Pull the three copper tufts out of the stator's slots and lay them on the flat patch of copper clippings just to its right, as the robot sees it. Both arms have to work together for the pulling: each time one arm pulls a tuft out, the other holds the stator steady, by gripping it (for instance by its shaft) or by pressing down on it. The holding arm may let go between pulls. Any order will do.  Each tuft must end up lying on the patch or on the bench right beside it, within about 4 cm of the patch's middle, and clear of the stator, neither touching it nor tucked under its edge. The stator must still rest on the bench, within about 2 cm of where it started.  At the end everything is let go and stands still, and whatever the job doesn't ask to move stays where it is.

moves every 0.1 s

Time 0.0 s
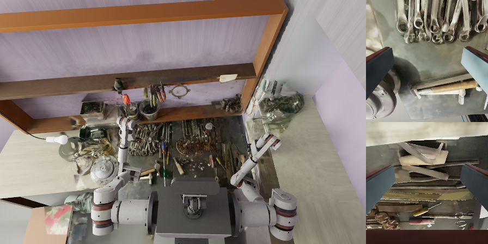C556 R610804373498600502498502400078e581794332 L410802399500600501600500498079e405790346

R498500504e499500500
R491500514502497500500e497498502
R480502527503493502500e494496503
R468503537504490504500e492494505
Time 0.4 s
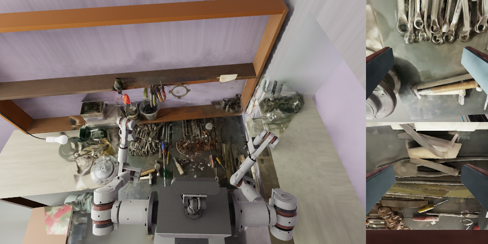C556 R606806379497600504502504400078e580793332 L410802399500600501600500498079e404790346

R454503545505488506500e490493506
R440503547505488508500e488492506
R428503545505488511500e487491506
R416502540504488513500e486490506
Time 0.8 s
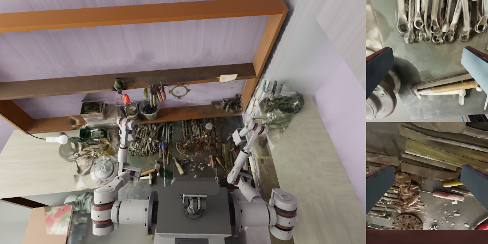C556 R581808399482598510518513403078e575790334 L410802399500600501600500498079e404790346

R406499533502489516500e485489506
R403496523500490517500e486489506
R406493512498492518500e487490505
R413491504496494517500e488491504
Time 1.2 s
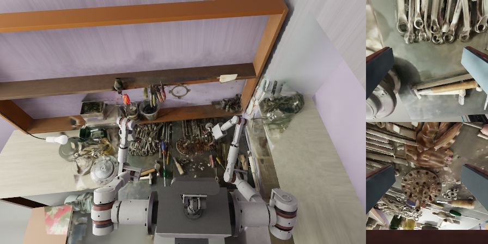C556 R536807411452588505527520406078e569786336 L410802399500600501600500498079e404790346

R423489498495495515500e489491504
R439489494494497512500e491492503
R454490495495498509500e493494503
R474494497498498505500e496496502
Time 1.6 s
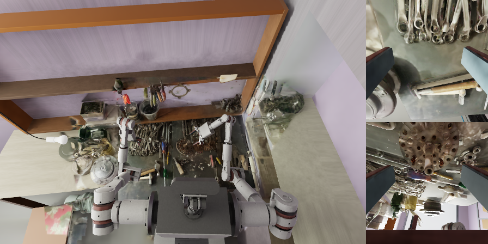C556 R513804410438578496527517405078e565784337 L410802399500600501600500498079e404790346

R491497500e499498501
R499498501
R501498501
R501498502
R501498502
R501499502
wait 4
L506501505501504500500e500500500
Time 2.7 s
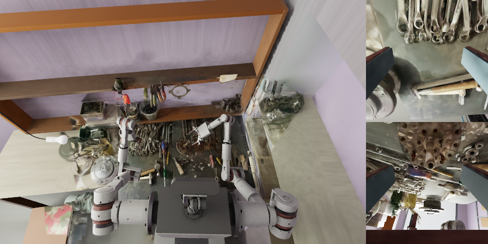C556 R510803409437577495528517406078e565783338 L410802399500600502600500497079e405790346

L525504519505517499500e502500500
L551508532510532499500e503501500
L577511535513542498500e504501500
L597514529514549497500e506501501
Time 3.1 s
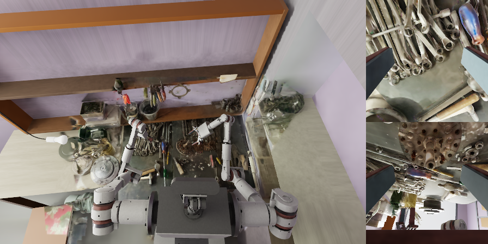C556 R510803410437577495528517406078e565783338 L437806412509598516585501447079e406790346

L610516516514552497500e507501501
L610517499513549496500e507501501
L601516486511544496500e507502500
L576513480507533497500e506501500
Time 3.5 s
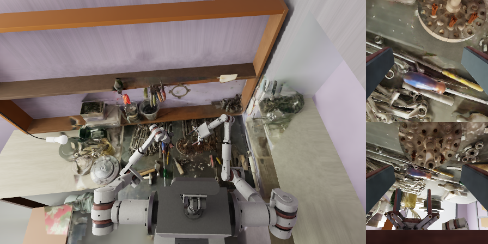C556 R510803410437577495528517406078e565783338 L478811412527594522536511407079e408791346

L547509484504520497500e504501500
L517504493502507499500e500501499
L502501498
hold
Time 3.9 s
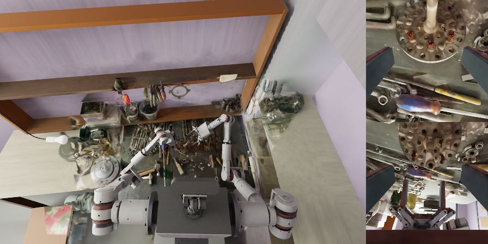C556 R510803410437577495528517406078e565783338 L489814407533592520520514403079e409791346

hold
hold
R499506499499500500482 L503504499500500500474
R498512499499500500482 L506507498500501500474
R498509499500500500488 L504506498499501500482
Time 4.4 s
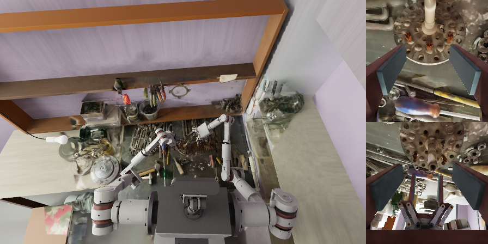C556 R510804410437577496528518406060e566784338 L491815407533592520520514403053e410792345

R497509498499500500481e514508500 L504506499500500500473
R495511498499500500483e517508501 L505509500500500499476
R500511499500500499489 L503507499499500500484
R497509499500500500482 L502507500
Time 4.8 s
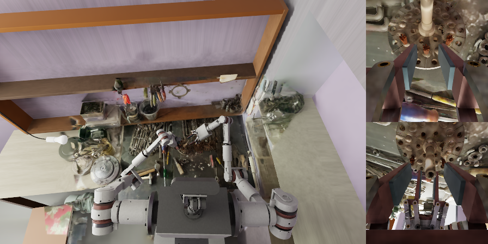C556 R508808410437577496528517406039e570786337 L492818407533592519520513403027e410793344

R493511499500500500482 L504509501
R494508498499500500489e511504501 L503506501
R498503499499500500475e512503503 L501502500500500500472
R503503501500500499476 L500500500501500499472
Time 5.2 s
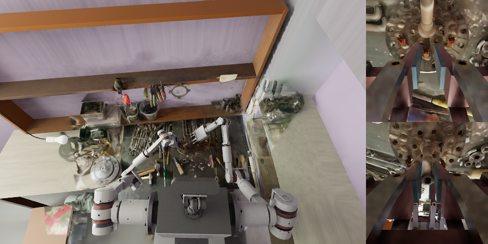C556 R506811409437577494528516405014e572788337 L493820407533592519520513403016e410793344

R501500500500500500487 L500500500500500500484
R500499500500500500487 L500501499500500500493
R500500500500501500487 L501500500500500500493
L500501500500500500493
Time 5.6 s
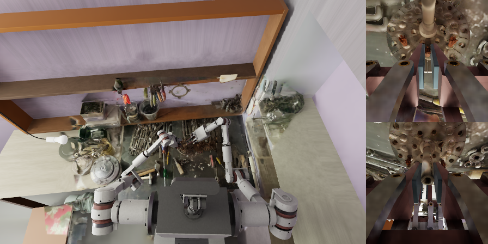C556 R506811409437577494528516406014e572788337 L493820407533592520520514403007e410793344

L502494500
L504489499
L504489500
Re511501504 L504489499
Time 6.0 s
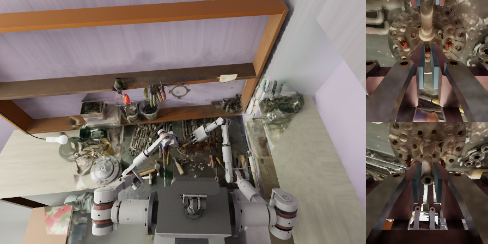C556 R506811409437577494528516405014e572788337 L494818407533592520520513403007e412792345

Re513501505 L504487499
L503489500
R499500500500499500531 L502490500
R499500500500500500531 L502489499
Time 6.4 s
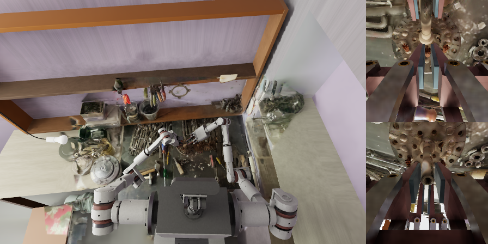C556 R506811409437577495528516405018e574788337 L495814406533592519520513403007e413791347

R510491502500500495526e515495512 L504485500500498502493
R520482503501500491508e517488521 L506483501501496504493
R532475510503500487500 L512477504502494506493
R538472511502500484500 L517474505502493508493
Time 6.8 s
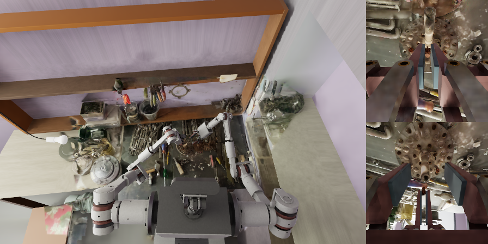C556 R516804410449586495530512406043e580782345 L498805406525594523526516405007e422784352

R539471513502500484500 L522473507502492508493
R539472513503500484500 L525473508503492507493
R540471514503500484500 L527472508503493507493e531463522
R541472514502500484500 L528472509502493507493e531457522
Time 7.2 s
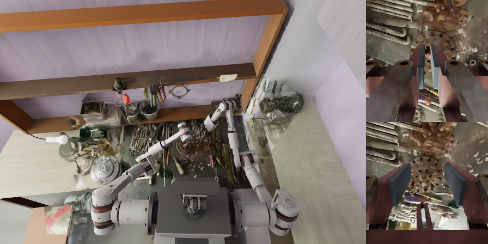C556 R533792414472596497533507406043e584770356 L509794409511595528535523409007e437771360

R538475513502500485500 L525474510502493507493
R535476513502500486500 L525476510502493507493
R519487507501500492500 L515485506502497504493
R506496503 L505495501e502491504
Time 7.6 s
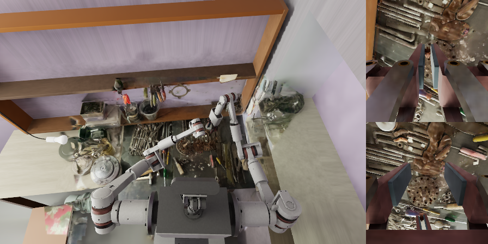C556 R545783418487599499534504406043e587760362 L517786412501595531540528412007e449759364

Le496497503
Re498502498
Re498502498
hold
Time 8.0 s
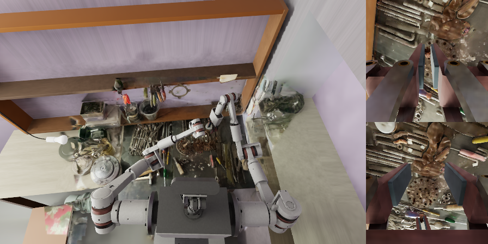C556 R546784418488599499534503406043e587761362 L516787412501595531540528413007e448759364

hold
hold
hold
L504511502e500504498
L511540507499499499493e500514493
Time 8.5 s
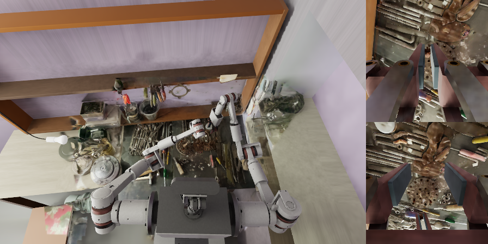C556 R545784418488599499534503406043e587761362 L518790413502595531540528413007e448761363

L516570509e499525486
L517586506e499530483
L512581501500500502493e499527483
L506556498e499518488
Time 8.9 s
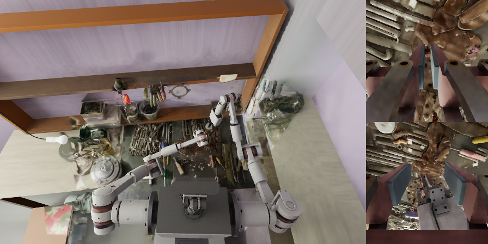C556 R546784418488599499534503406043e587761362 L525823415501595531540528413007e447771357

L502524497e499509494
L500504499
hold
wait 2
L500506500
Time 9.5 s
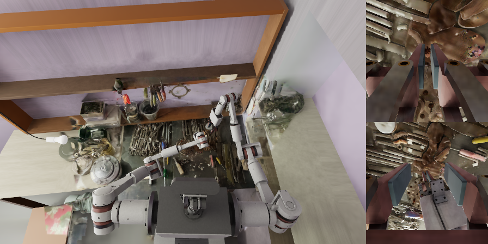C556 R546784418488599499534503406043e587761362 L525826415500595531540528413007e447772356

L499513500
L499515500
L499508500e504510490
L500502500500500500514e505508492
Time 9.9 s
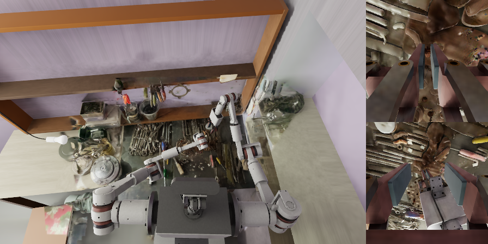C556 R546784418488599499534503406043e587761362 L524830415500595531540529413008e448775354

L502501499500500499512
L500500500500500500510
hold
hold
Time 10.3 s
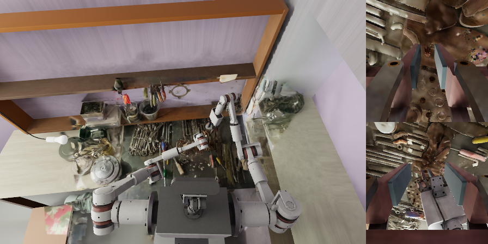C556 R546784418488599499534503406043e587761362 L525831415501595531540528413018e448776353

hold
L498483497500500499500
L497465494501500498500
L493454492503498495510
L488450489504497492510
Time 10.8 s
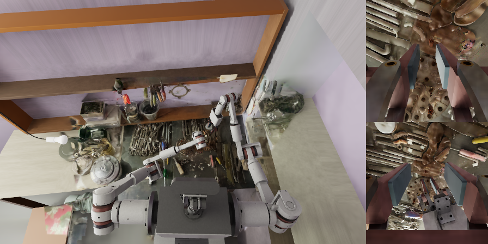C556 R546784418488599499534503406043e587761362 L522815412505594533543528414023e445776355

L482451487505497490507
L476453486505497490500
L471458484505497491500
L467460483505497491500
